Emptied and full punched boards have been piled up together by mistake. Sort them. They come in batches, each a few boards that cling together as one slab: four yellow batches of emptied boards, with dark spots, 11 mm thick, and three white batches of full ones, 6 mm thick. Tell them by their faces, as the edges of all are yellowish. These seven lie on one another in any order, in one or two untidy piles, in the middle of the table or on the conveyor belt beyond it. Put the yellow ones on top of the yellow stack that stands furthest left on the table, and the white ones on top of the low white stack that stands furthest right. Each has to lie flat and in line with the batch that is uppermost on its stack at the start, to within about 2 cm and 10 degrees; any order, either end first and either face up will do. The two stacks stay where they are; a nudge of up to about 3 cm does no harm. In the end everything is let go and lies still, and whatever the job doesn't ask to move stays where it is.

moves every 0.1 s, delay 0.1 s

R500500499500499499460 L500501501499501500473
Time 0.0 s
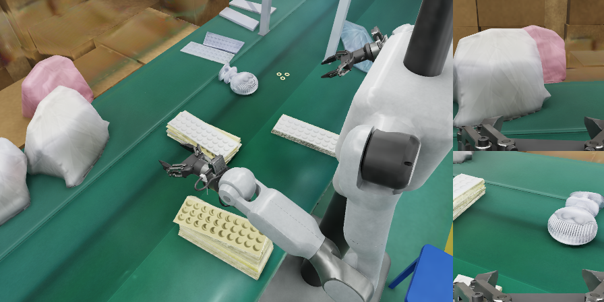C550 R595702529419556517521501598090e681683434 L455697422426523563565500576089e577697321

R500501498501497498460 L501502502499502500473
R501501496501494496460e526479513 L501503505497504500480e482495484
R502502495502491494460e534470519 L501505508496506500495e475494480
R506506492502487489460 L501507511493509500500
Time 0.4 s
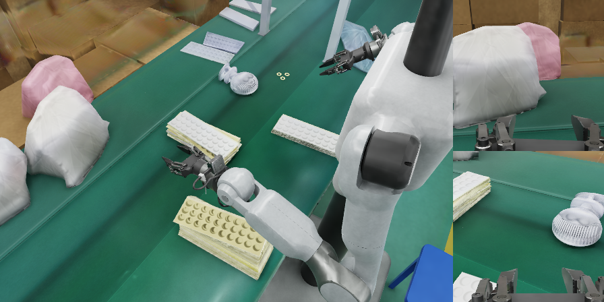C550 R595702528420559512514498599038e687678438 L456698424429525566568502573063e572696317

R505506491503485488463 L503510513492511499500
R503504491504483488478e530460536 L502508513492511499500
R503504491503483488493e530453538 L502509514492511499500
R506506489503482486500 L503510515492511500500
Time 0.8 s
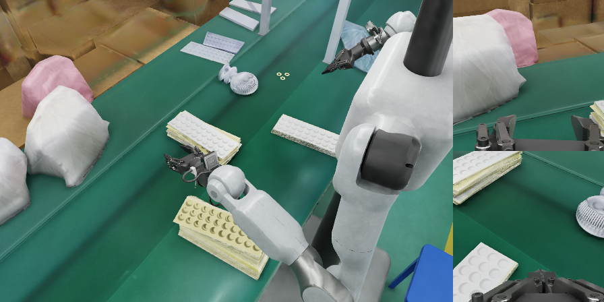C550 R597704524431572497489494599000e697663452 L458702430442535574580509559063e558692312

R505505489504482487500 L502510514492511500500e463488489
R503504491504483488500e513457538 L502511513492511499500e461486489
R503503491503483488500e512451539 L501510513492511499500
R506505490503482487500 L503511514492512499500
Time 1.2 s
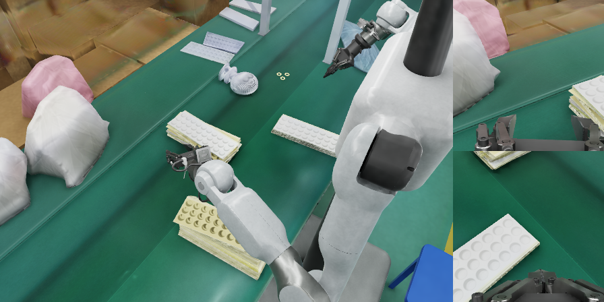C550 R599706520443581487468492594000e702650464 L459706435453543577588513546063e546688309

R505504490503483487500 L502510513492512500500
R503504491504483488500e497460536 L501510512491511500500
R501503490504483489500e495456537 L501510513491511500500
R495506488503484489500 L501509513492511500500e464482504
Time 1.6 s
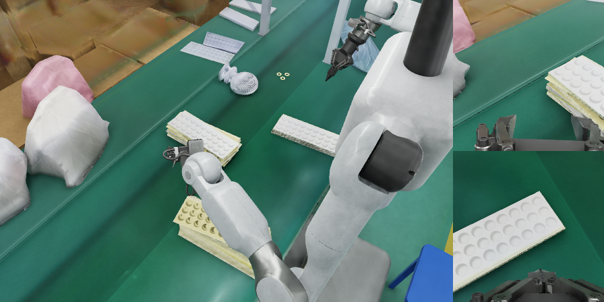C550 R601707517461590480447495584000e701637478 L461710440467552578594517528063e533683310

R487507488502486491500 L501511512492511499500e465481506
R475508488501489494500 L501510512492510499500
R468509489501492496500e474475540 L500509512492509500500
R473506492501495498500e478477531 L500506508495507500500
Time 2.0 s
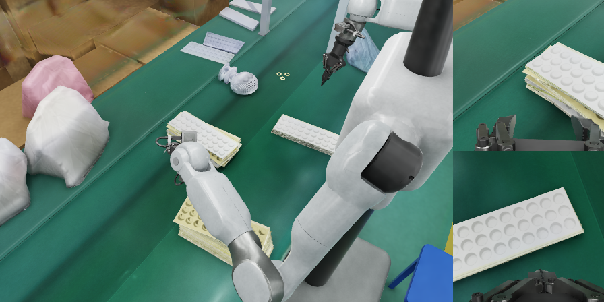C550 R592710513471593478435498576000e695627492 L462714445479561576598518512063e522678314

R475507492500496498500 L500506506496506500500
R469509492 L500507506495506500500
R464510492 L500506508495507500500e479486510
R476506494 L500503506496505500500e484488506
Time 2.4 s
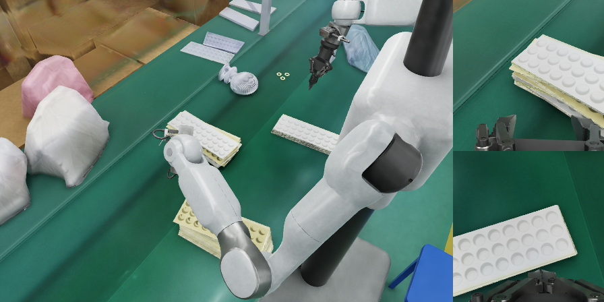C550 R580713510473593477433499575000e684620503 L463716449487566574598518501063e514674318

R476505494500497500500 L499505504496505500500
R469507494 L500506506495506500500
R464509493 L500506508495507500500
R476507495 L500503506497504500500
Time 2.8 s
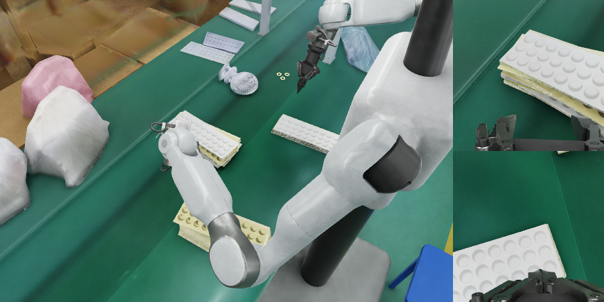C550 R569715508472593476433499574000e675617510 L464718451493570571598518492063e510671322

R476507495500497499500 L500505505496504500500
R470509494 L502506507495506499500
R464510492 L500505509495507499500
R476508494500498499500 L498504505497505500500
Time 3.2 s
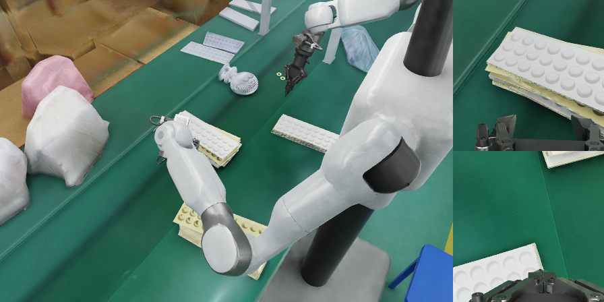C550 R556718506473593475431499573000e661613518 L464720453499575567597516483063e505668327

R476507494 L499505505497505500500
R470508494500498500500 L501506506495506500500
R464509492 L501505509495507500500e486488518
R474507494 L499503506497504500500
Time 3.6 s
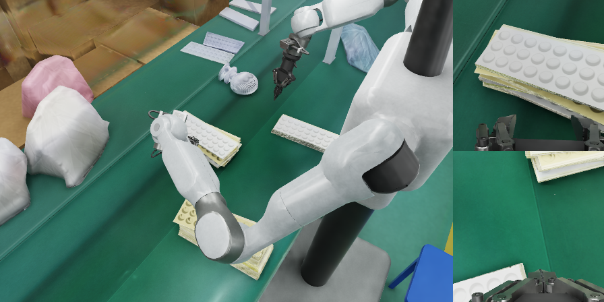C550 R545721504473593475430499571000e648611522 L465722456505578562595515474063e501665333

R474507494500498500500 L499505505496504500500
R469509494 L502506507495506499500
R463509492499498500500 L501505509495507500500
R474507493 L498504505497505500500
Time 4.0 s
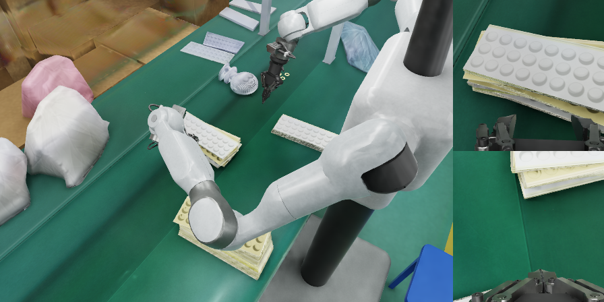C550 R535723502473593474429500571000e636610524 L466724458509581557593513466063e498662339

R474507494500498500500e467495501 L499505505496505500500
R468508493e462496500 L500506506495506500500
R463509493501498501500 L501505509495507500500
R473506494 L499504505497504500500
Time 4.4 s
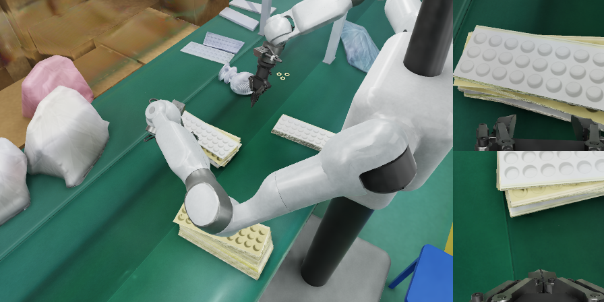C550 R523726500473593473428499570000e623610524 L466726461515584551590510458063e496659346

R475507493500498500500 L499504504496504500500
R468508493 L500506505495506500500
R462509491499498500500 L501505509495507500500
R473507492 L499504505496504500500
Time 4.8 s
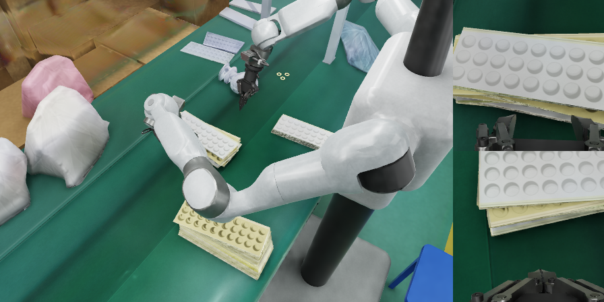C550 R511729498473592472427500568000e610612523 L467728464519587545586507449063e495656355

R474507493 L498505504496504500500
R470507492500499500500 L499505505496506499500
R467507491500498501500e465504489 L500505507496506499500
R475506492 L498504504496504500500
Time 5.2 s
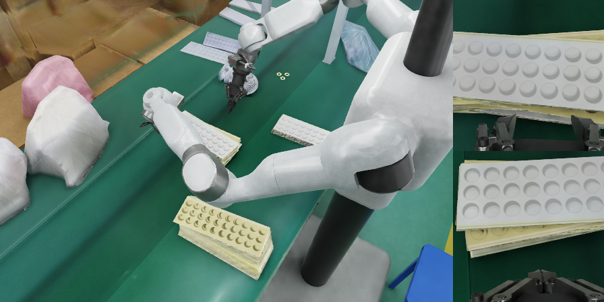C550 R500732495473592472426499568000e599614520 L468730466523589538582503443063e494653363

R481506495 L498504503497503500500e497488514
R483505495 L499503503498503500500e497488512
R484504495 L497502501497502501500
R487503496499498500500 L499502501498502500500
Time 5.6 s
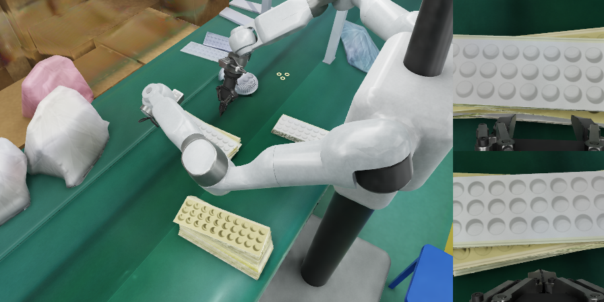C550 R494733495473592472426499567000e593615518 L468731467525590535580502440063e494650368

R489503496 L499501502
R491503498 L499501501499501500500
R495501497
R496501497 L499500501e497492504
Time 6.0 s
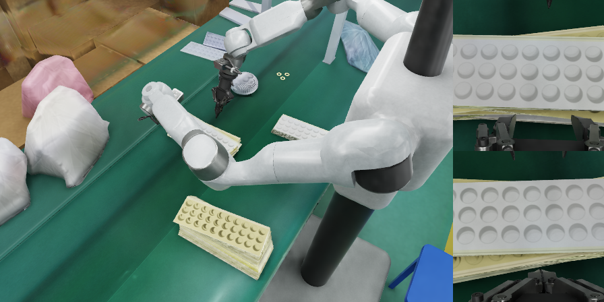C550 R491734494474592471425500566000e589617516 L468731468526591534579501438063e494649370

R495501497 L499501500499501501500e497491504
R494501497 L497501499
R494501497 L499501501499501500500
R494501498 L501500502
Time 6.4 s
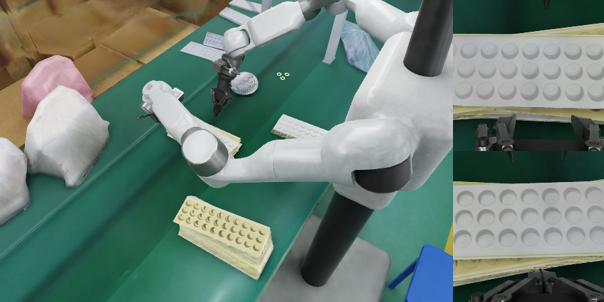C550 R489735494474592471425500566000e587617515 L468732468525591532578500437063e494648371

R496501498
R498500498
R499500498
R499500498
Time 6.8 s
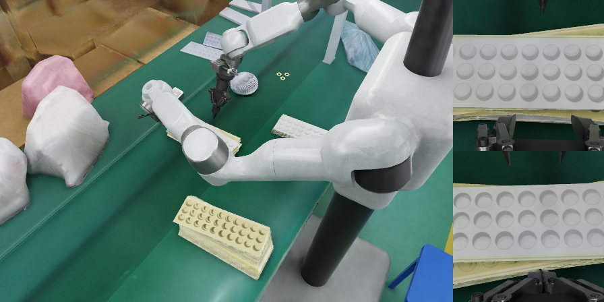C550 R489735494474592471425500566000e587617515 L468732468526591532578500437063e494647372

R499500498
R499500498
hold
hold
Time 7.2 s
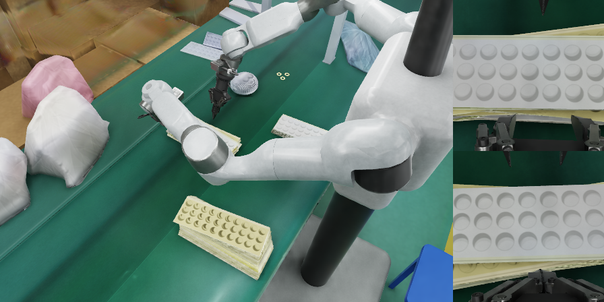C550 R488735493474592471425500566000e586618515 L467732468525591532578500437063e494647372

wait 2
R499503499 L500504501
R499506499 L499507501
R498514498 L501514501
R497519497 L503521501
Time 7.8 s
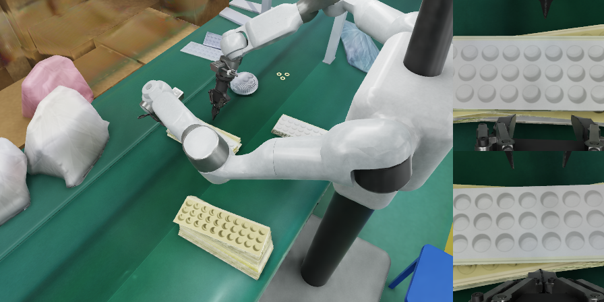C550 R488738493474592471425500566000e585619514 L467735469525591532578501437063e495648374

R498517496 L504520501
R499512497 L503514500
R498507498 L501508500
R498505499 L502506500e500497504
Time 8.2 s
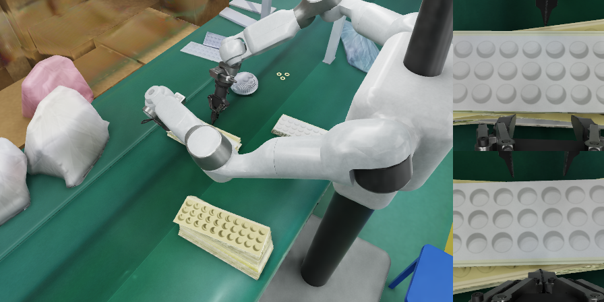C550 R487742492474592471425500566000e584622513 L468739470525591532578500437063e496649376

R498502498 L503504501e499496504
R497501498 L501502500
R497501497 L502501502
R497501497 L503501503
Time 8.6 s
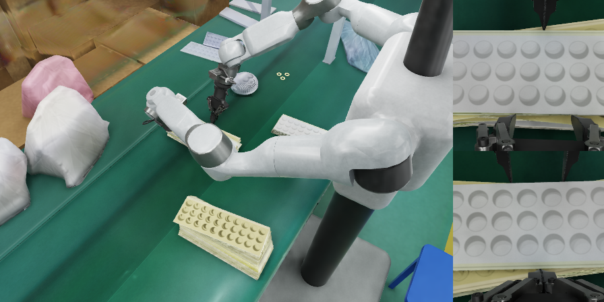C550 R486743491474592471425500566000e583623512 L469740470525591532578500437063e496649377

R496499495500500501500 L505500505
R495497492499499501500 L507499506501501499500
R494495489498499502500 L509497508502502498500
R492492485498498502500 L512495511502502498500
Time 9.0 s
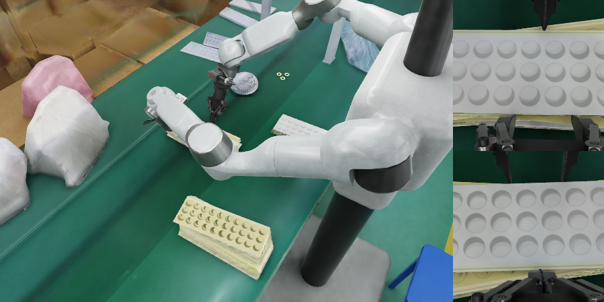C550 R486743491474592471425500566000e582622512 L469740471525591532578500437063e496648377

R493489486498498502500 L512492510502502498500
R493486487498498502500 L512488510502502498500
R494482487498498502500 L512483510502502498500
R494478488498499502500 L513479511502502498500
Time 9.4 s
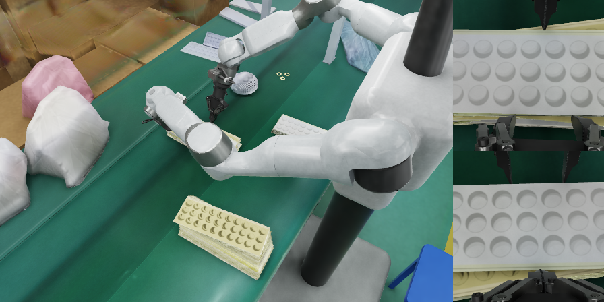C550 R486741490474592471425499566000e583621512 L469738470525592531578500437063e495647376

R494478488498499502500 L513480511502502498500e495489498
R494481488498499502500 L513483511502502498500e495490499
R494486487497498502500 L512490510502502499500
R494490487497498502500 L512494510502502499500
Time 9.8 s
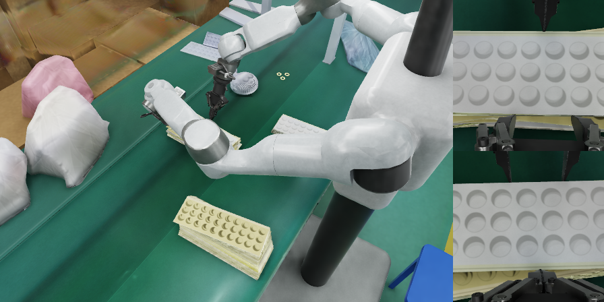C550 R486736491473592471425499566000e584619513 L469733470525592531578500437063e494644375

R494492487498498502500 L512496510502502498500
R494493487 L512496510502502498500
R494493487498499501500 L513496510502502498500
R494494487 L513496510502502498500
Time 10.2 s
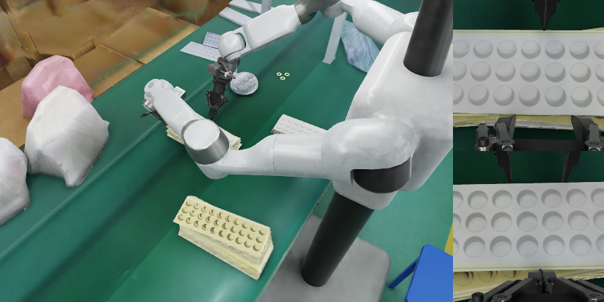C550 R486736490473592471425499566000e584619513 L468733470525592531578500437063e493644375

R494494487498498502500 L513496510502502498500
R494494487498498502500 L513496510502502498500
R494494487498498502500 L513496510502502498500
R498494488498498502500 L517496510502501498500
R502494488498497502500 L521496510502501498500
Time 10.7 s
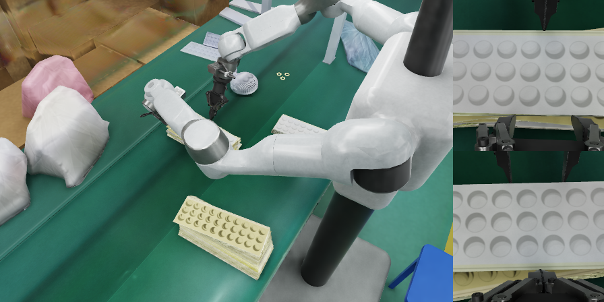C550 R486736491473592471425499566000e585618514 L469733470525592531578500438063e493645374

R513493489498495501500 L532496511503502497500
R521494490498494501500 L540496511504501496500
R528494491498493502500 L548496512505501496500
R532495491498492502500 L551495512505501496500
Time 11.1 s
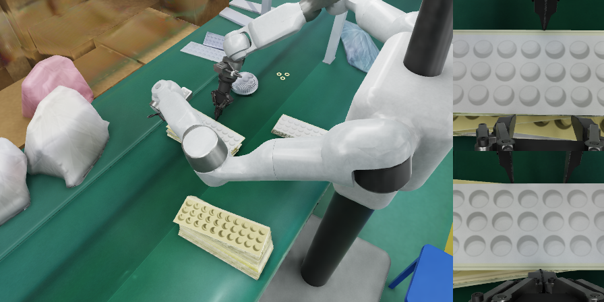C550 R494736491474592470421498562000e590617516 L478734471526591533579500439063e493647369

R529495491497493501500 L548494512505502496500
R529494491497493501500 L548493511505502496500
R531494492498492501500 L550493511504501496500
R534494492498492501500 L553493511504501496500
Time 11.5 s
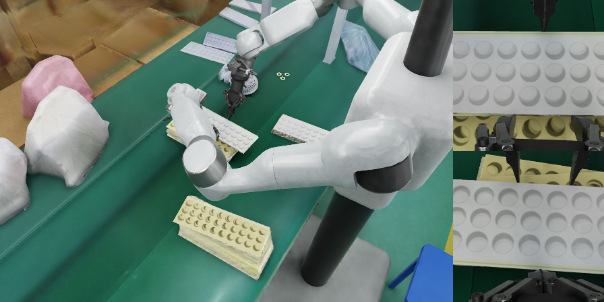C550 R508736493478592468416499554000e600614520 L491734472527589536580500441063e493651363

R521494491498495502500 L540492510504502497500
R521494490498495502500 L540492509504502497500
R526494491498493502500 L545493509505500496500
R534495492498492501500 L552494510505501496500
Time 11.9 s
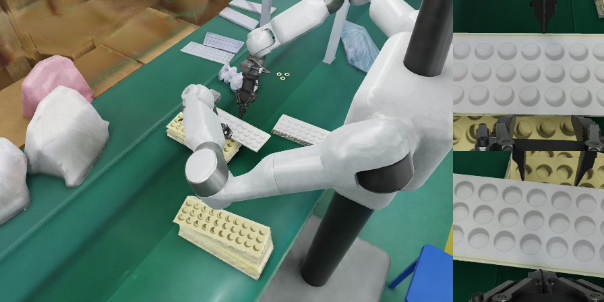C550 R519736494480592467413498549000e608612523 L503734473528587540581500442063e494654359

R522494490498494501500 L539493508504502497500e502505497
R521494490498494502500 L539491509504501497500
R525493490497493502500 L543492508504500497500
R534495491497493501500 L552493509505501496500
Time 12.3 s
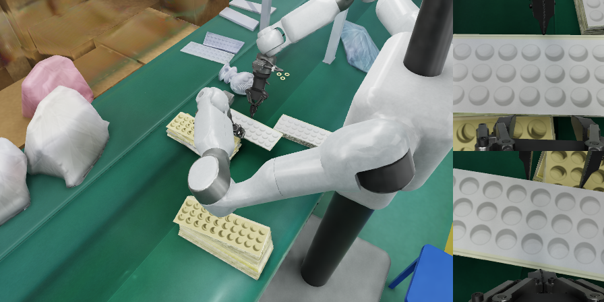C550 R533736495483592465409499541000e618610524 L517734473529586543583500444063e496658357

R521495490498495502500 L538492508504502497500
R521495490498494502500 L538491508504502497500
R526494491498493502500 L543490509505500497500e492487504
R534495490497493501500 L551492508505501496500
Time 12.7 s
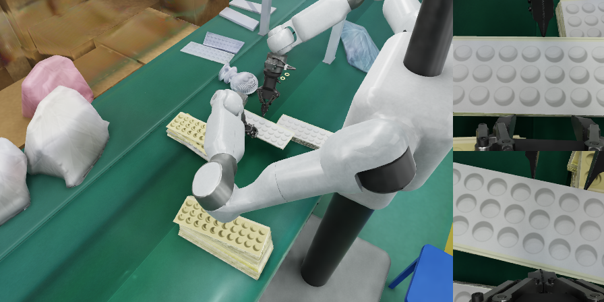C550 R543736497485593465406499535000e626610525 L528734475530583546584499446063e497659356

R521494487497494502500 L535492505503503498500
R521494488497494502500 L536492507504502498500e495488509
R526495490497493502500 L542491509505500498500e495488511
R534496490497493501500 L549490509505501498500
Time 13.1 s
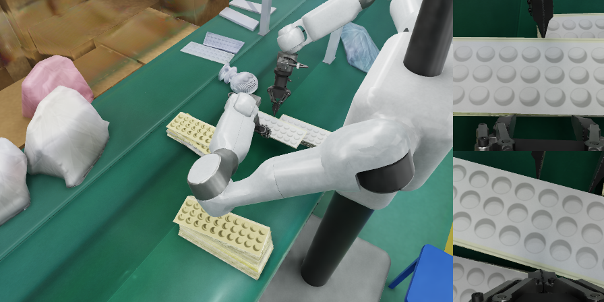C550 R554736498488592463404498528000e635610524 L539734475531582548585499447063e494655357

R522496489497495501500e524505497 L536490508504502498500
R521496489497495502500e524505496 L535492508504502498500
R525498489497494502500 L540495508505500497500e504503510
R535500489497493501500 L549495508505500497500
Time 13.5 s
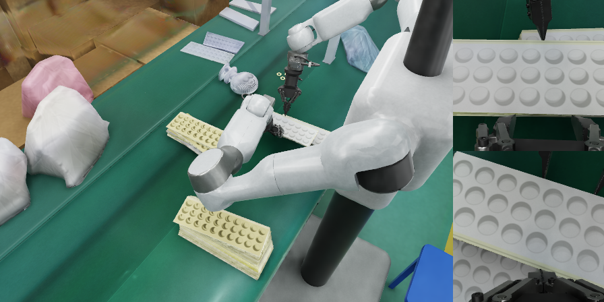C550 R566737499491592463402499521000e645611523 L551734476531580551586500448063e494655360

R522498488497495502500 L535493508505501497500
R521500488497496502500 L535495508505501497500
R525502489498494502500 L539498509505499497500e506505514
R533505489497493501500 L547499509505499497500e507505519
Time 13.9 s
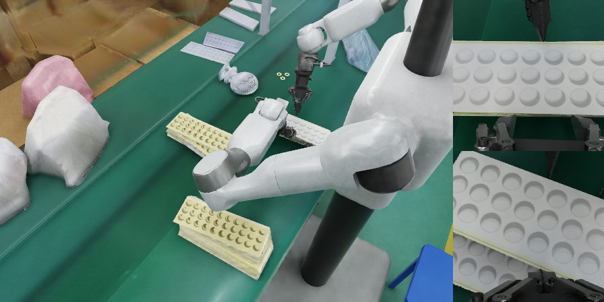C550 R579739500494592462401499512000e654612520 L565737476532578554587499450063e497658363

R519502488497496502500 L531495509504501498500
R518504488497496502500 L531498509505501498500
R523508488497494502500 L536503510505499497500
R521508487497496501500 L534502508504500497500e506501518
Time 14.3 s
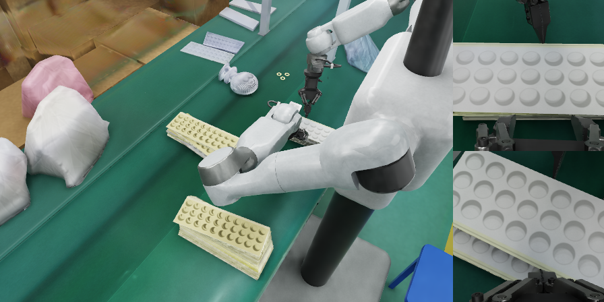C550 R588742501496592462400499506000e660613519 L574740477532576556587500451063e499660367

R514509487497497501500 L527501509504500497500e502494520
R510510487497496503500 L522503510505500499500
R507512486496497502500 L520506509504500498500
R502511486496499502500 L515504509503500498500e504500512
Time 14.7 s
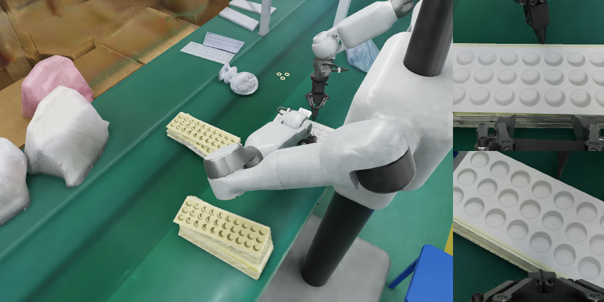C550 R595747501498592462400499503000e662614518 L582745477532575557587499451063e501661372

R496507487497499502500 L509499510503500498500e500493512
R495503486497499502500 L507495510504501499500
R496500489498499501500 L505494508503501499500
R498499492 L505495506
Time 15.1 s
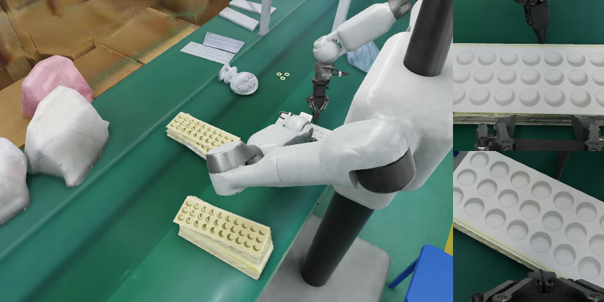C550 R595750501498592461400499503000e661614518 L582748477533575557587499451063e502660374

R500499496499500500500 L503495503502501499500
R502500500 L501496500501500500500e496491506
R503498502 L499495496e494488504
R505497506 L497494494
